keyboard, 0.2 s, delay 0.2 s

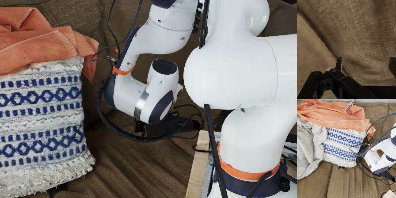R 21 1001 1192, -7 95 30, -98 0 -21, 78. Camera 1193, 0 58 81, 100 0 0

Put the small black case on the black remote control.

> a33 f1 s33 k2 q2
